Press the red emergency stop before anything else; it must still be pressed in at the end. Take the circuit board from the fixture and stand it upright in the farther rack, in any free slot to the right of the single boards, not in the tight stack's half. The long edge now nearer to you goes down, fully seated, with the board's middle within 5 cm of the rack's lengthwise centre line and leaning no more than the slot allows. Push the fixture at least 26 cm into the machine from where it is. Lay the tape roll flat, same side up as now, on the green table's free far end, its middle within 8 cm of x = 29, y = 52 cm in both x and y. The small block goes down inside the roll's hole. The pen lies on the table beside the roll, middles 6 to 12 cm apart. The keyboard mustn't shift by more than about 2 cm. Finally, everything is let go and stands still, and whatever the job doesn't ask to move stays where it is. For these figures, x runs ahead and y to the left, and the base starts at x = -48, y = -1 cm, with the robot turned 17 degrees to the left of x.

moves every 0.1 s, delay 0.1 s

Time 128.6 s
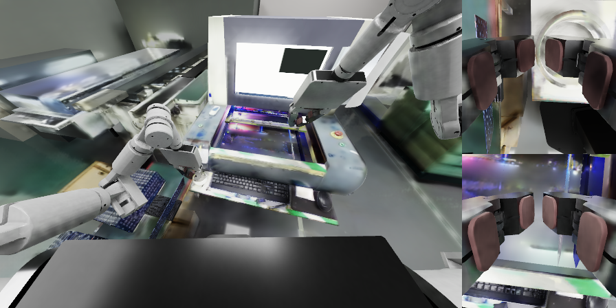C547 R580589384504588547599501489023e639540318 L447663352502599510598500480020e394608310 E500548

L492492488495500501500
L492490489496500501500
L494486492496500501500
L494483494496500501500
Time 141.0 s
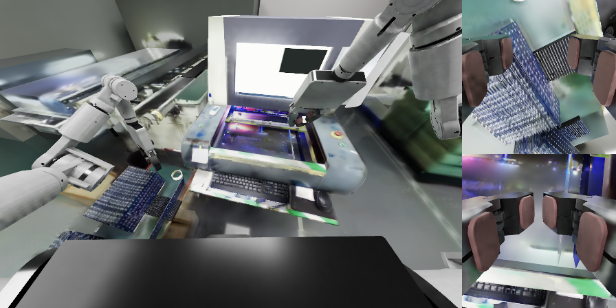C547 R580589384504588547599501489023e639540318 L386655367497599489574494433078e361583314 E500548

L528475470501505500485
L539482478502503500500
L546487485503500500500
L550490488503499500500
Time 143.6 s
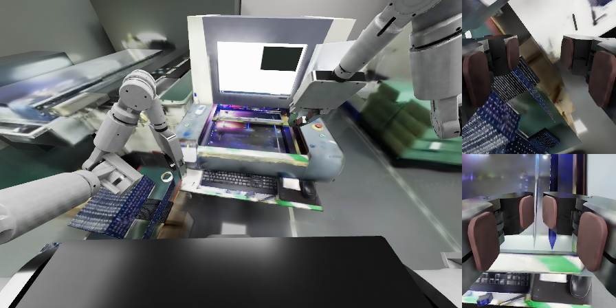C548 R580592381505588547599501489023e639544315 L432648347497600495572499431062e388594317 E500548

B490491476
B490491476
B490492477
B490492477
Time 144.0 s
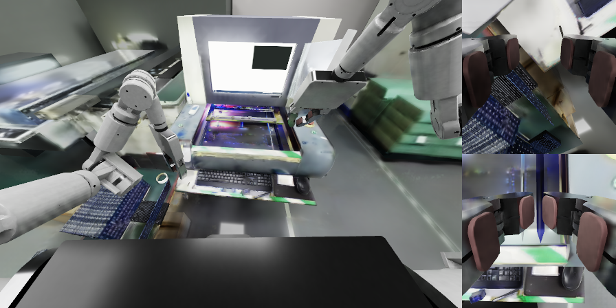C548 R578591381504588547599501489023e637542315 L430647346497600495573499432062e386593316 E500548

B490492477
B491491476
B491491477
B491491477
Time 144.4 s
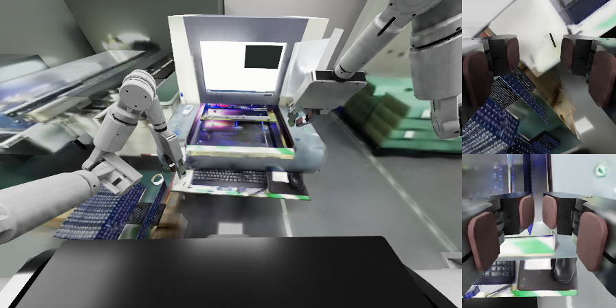C548 R578590382505588547599501488023e636541316 L428646349496600495574500432062e385592319 E500548

L505499503 B491490475
L510499504501503498500e504499501 B491491474
L503500501 B491490475
L512498506502504498500e506499501 B491490473
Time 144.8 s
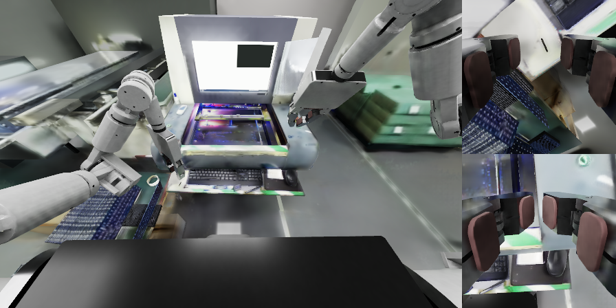C548 R582591386504588547599501489023e641542320 L430648350495600495576501435062e388593321 E500548

L516498506502506497500e507500501 B490490473
L518498509501507496500e507498502 B490490471
L524496510502507496500e511497503 B490490470
L524497510502506496500e511497503 B490491470
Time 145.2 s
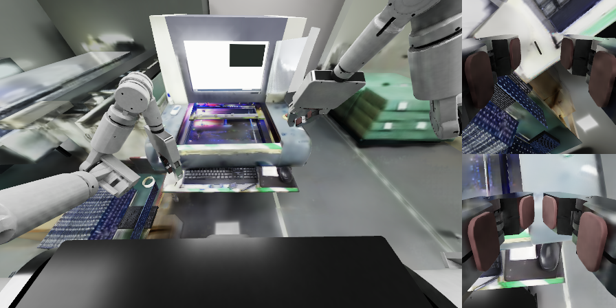C547 R575591382504588547599501489023e634542316 L421648345493600495577502436062e381594316 E500548

L526496512502507496500e512495504 B491491471
L509499502499504499500 B491490475
L514493510502506497500e505494503 B492490472
L516494512501506496500e507494503 B491490472
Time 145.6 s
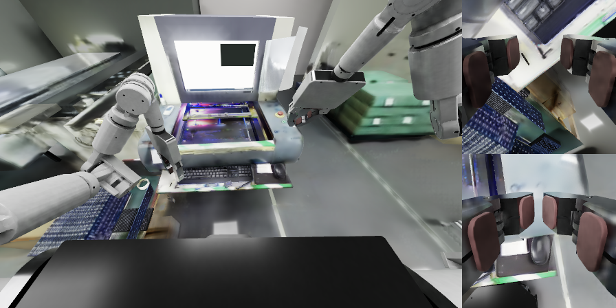C547 R578591384504588547599501490023e638542318 L427648347494600495575501434061e386594318 E500548

L504497503 B490489471
B488488471
B488488472
B489490473
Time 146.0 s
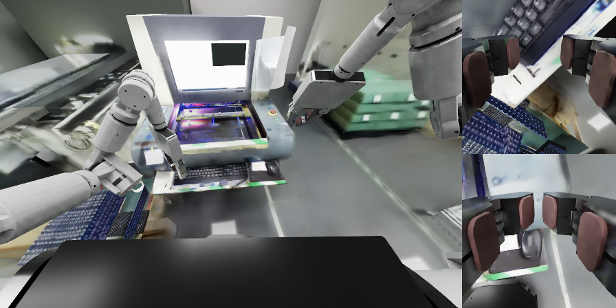C548 R580593384504588547599501489023e639544317 L432649350497600496572500431062e388595320 E500548

B490490475
B491491475
B491491476
B491491476
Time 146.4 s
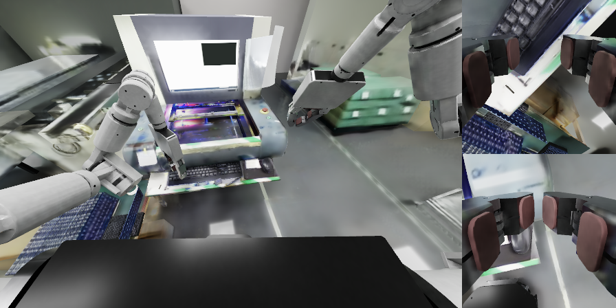C548 R578594383504588547599501489023e637545316 L430650349497600496573500431062e386596319 E500548

B491491476
B491491476
B491491476
B490491477
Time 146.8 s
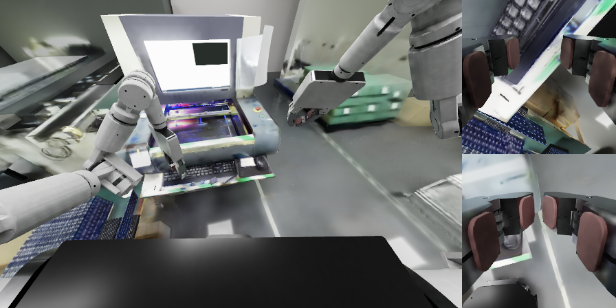C548 R580592378505588547599501488023e639543311 L432648345497600496572500431062e388594316 E500548

B490491477
B490491477
B491491477
B491491476
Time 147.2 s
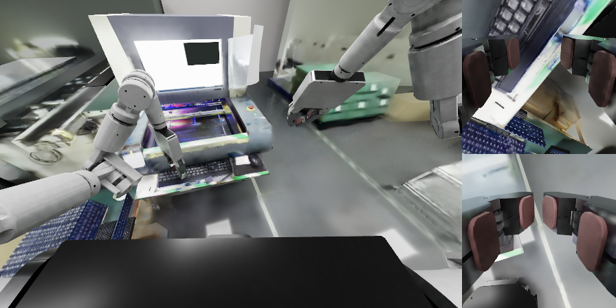C548 R579590385504588547599501489023e639542318 L432646351497600496573500431062e388592321 E500548

B491491476
B491491476
B491491476
B491491476
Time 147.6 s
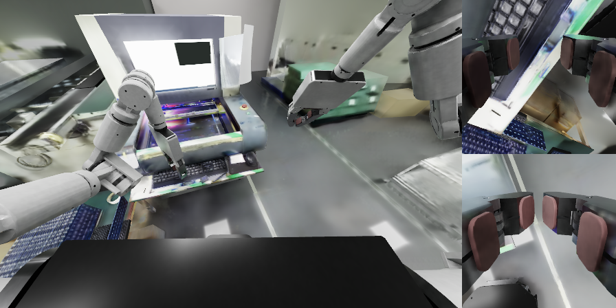C548 R579591382504588547599501488023e638543316 L431647349497600496572500431062e387593319 E500548

B491491477
B491491477
B491491477
B491491476
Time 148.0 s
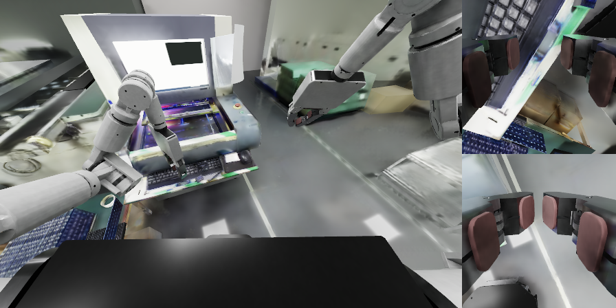C547 R582591384505588547599501487023e640542317 L433647352497600496571500430062e389593323 E500548

B491491476
B491491476
B491491477
B491491477
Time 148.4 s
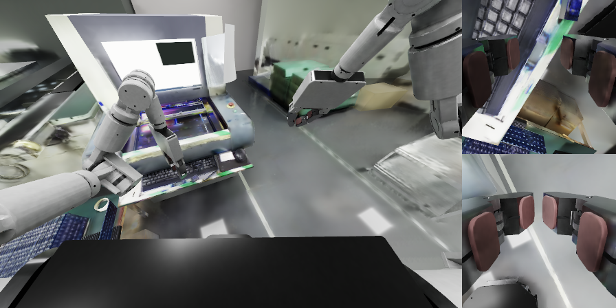C547 R584590385504588547599501489023e643541318 L436646351497600496572500431062e393592321 E500548

B491491476
B491491476
B491491476
B491491476
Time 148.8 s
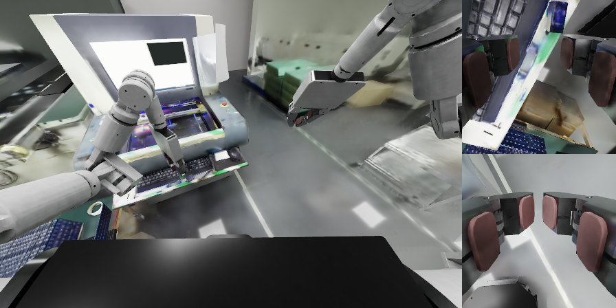C548 R581589384504588547599501490023e641540318 L433645349497600496573500432062e390591318 E500548

B491491477
B491491477
B493493482
B496495488
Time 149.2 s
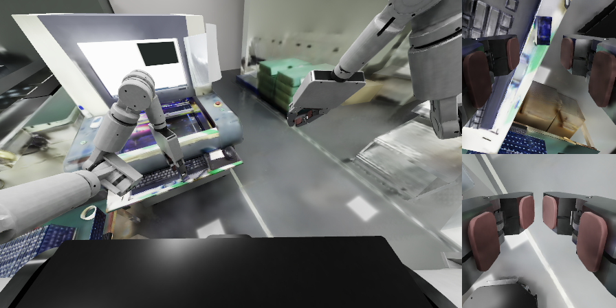C548 R581590383504588547599501489023e640541318 L433646349497600496573500431062e389592319 E500548

B498497493
hold
hold
hold
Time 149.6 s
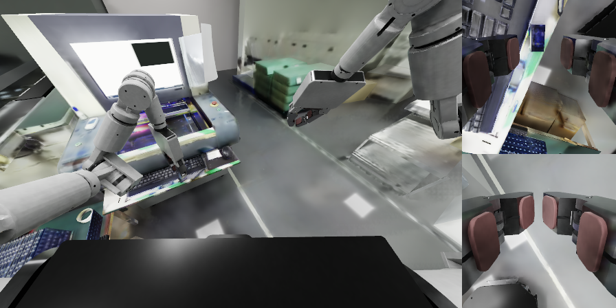C548 R581590385504588547599501490023e641542319 L433646349497600496573500432062e390593319 E500548

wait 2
L500512500501500500486
L501524501501500500486
L500528500
L500526500
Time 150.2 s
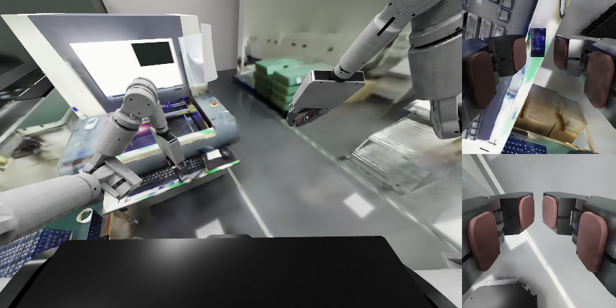C548 R581590385504588547599501490023e641542319 L434652350497600497573500432045e389596317 E500548

L500521499
L500517499
L500515500
L500515499
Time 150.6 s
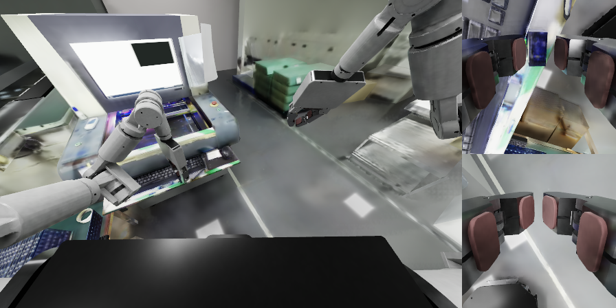C548 R581590385504588547599501490023e641542319 L434660350497600497573500432046e387601314 E500548

L498510500501500500487
L498504501501500500486
L499504500500500500493
L500505500500500500494
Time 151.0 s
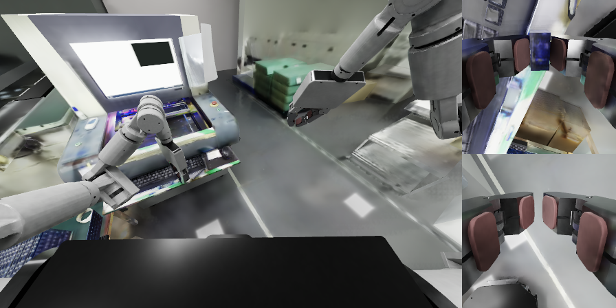C548 R581590385504588547599501490023e641542319 L433664350497600498573501432027e385603313 E500548

L500504500
L500504500500500500496
L500504500
L500504499
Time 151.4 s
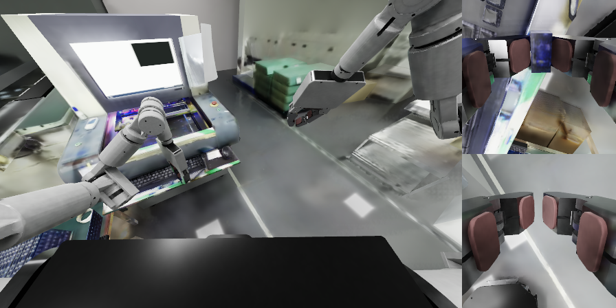C548 R581590385504588547599501490023e641542319 L433665350497600498573501432019e385603313 E500548

L500495500
L500486500
L500483500
L500483500
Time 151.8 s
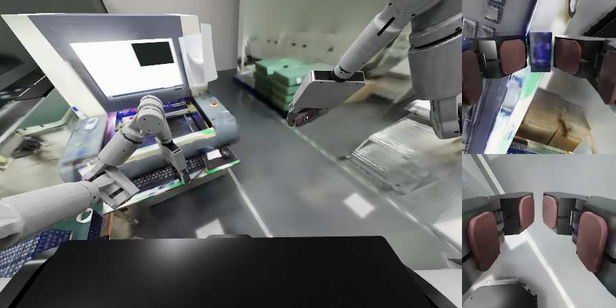C548 R581590385504588547599501490023e641542319 L433663350496600497573501432019e385603313 E500548

L501490501
L501498501
hold
hold
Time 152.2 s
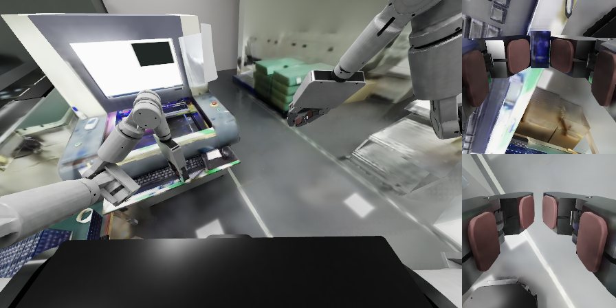C548 R581590385504588547599501490023e641542319 L433660350497600498573501432018e386601314 E500548

L500504500
L501508500
L501510501
L501510500
L500506499499500500521
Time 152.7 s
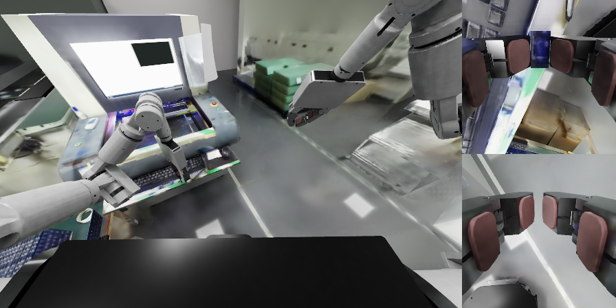C548 R581590385504588547599501490023e641542319 L434662350497600498573501432018e386602314 E500548

L500502500500500500521
L499503500500500500505
L500504500
L500503500500500500491
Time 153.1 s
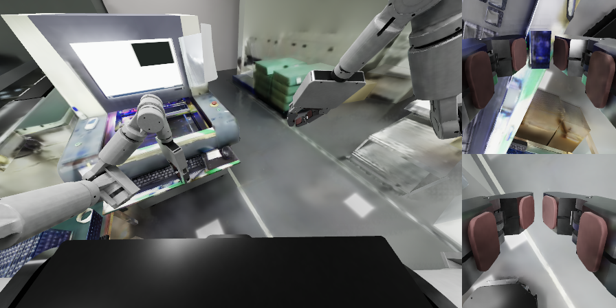C548 R581590385504588547599501490023e641542319 L434664350497600497573500432039e386602313 E500548

L500502500500500500492
L500502500500500500495
L500503500
L500503500
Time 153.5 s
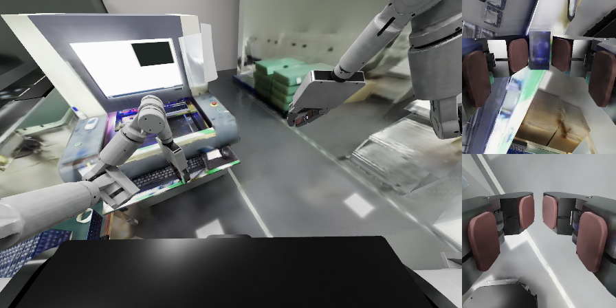C548 R581590385504588547599501490023e641542319 L434664350497600497573500432025e385603313 E500548

L500502499
L500502500
hold
L500497499
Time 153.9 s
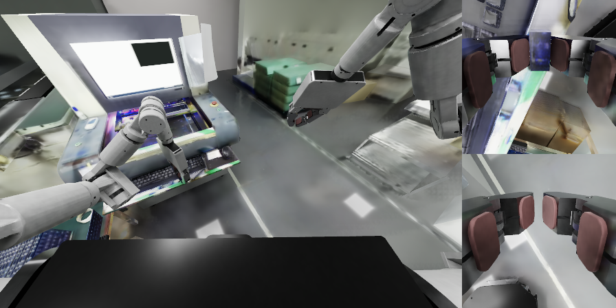C548 R581590385504588547599501490023e641542319 L434665350497600497573500432024e385603313 E500548

L500494499
L500492500
L500492501
L500492501
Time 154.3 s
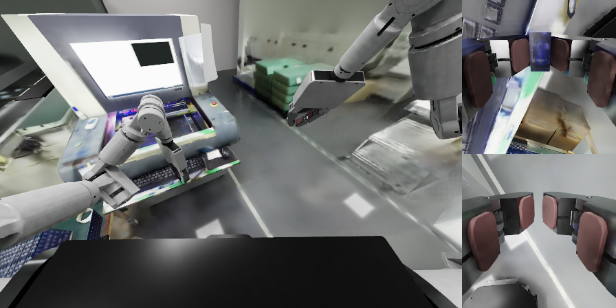C548 R581590385504588547599501490023e641542319 L433663350497600497573500432024e386602313 E500548

L500492500
L501496500
hold
hold
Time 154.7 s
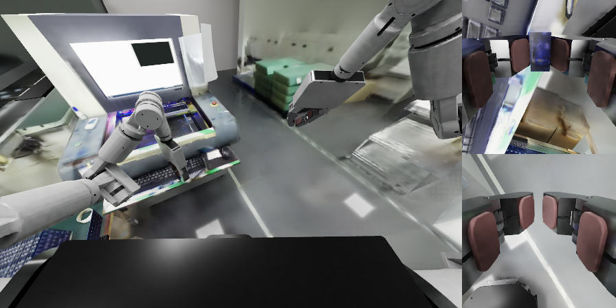C548 R581590385504588547599501490023e641542319 L433661350497600497573500432024e386601314 E500548

hold
L479490493496494499500
L458480486491487498500
L452476486491485498500
L453477486491486498500
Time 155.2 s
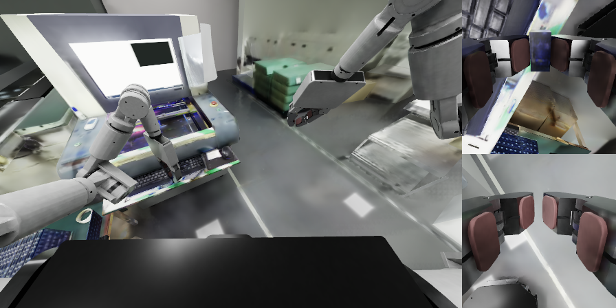C548 R581590385504588547599501490023e641542319 L422655345499599488581494441024e380599314 E500548

L452482484493487498500
L450486483495488499500e457492489
L449493481497490500500e450493483
L446497480499491500500
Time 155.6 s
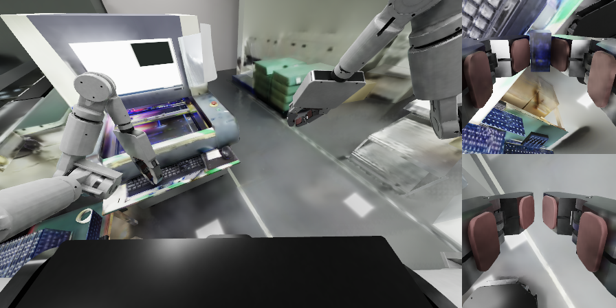C548 R581590385504588547599501490023e641542319 L401648337505598479590487458024e366596310 E500548

L448499479500491500500
L448501478500491501500
L448501478499492501500e448491465
L448501478499492501500e445485461
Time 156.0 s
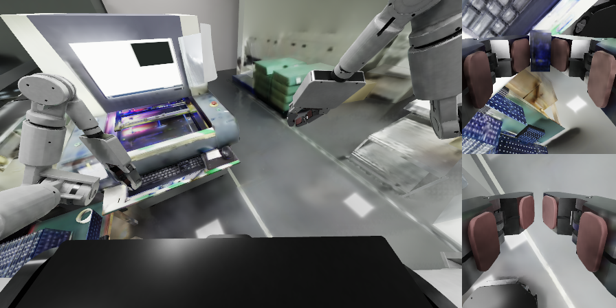C548 R581590385504588547599501490023e641542319 L379647328507598479595486471024e349597298 E500548

L444500477500491502500
L448501477500491501500
L448501477500492501500
L448501477500492501500e467488457
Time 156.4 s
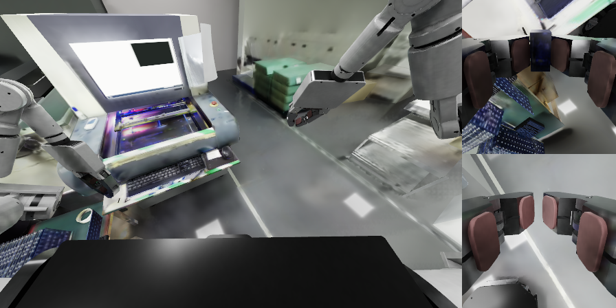C548 R581590385504588547599501490023e641542319 L357647318509598480598488482024e331593282 E500548

L448503476500492501500e470488455
L447505475500492502500
L449507475501492502500
L450509475502492502500
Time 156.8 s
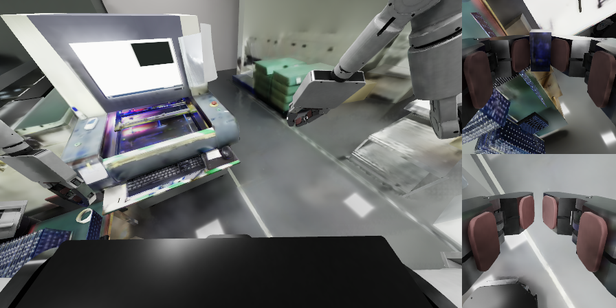C548 R581590385504588547599501490023e641542319 L335648307509598482599489493024e321590264 E500548

L450511475502492503500
L451512475502493503500
L451512475503493502500
L451512476503493502500
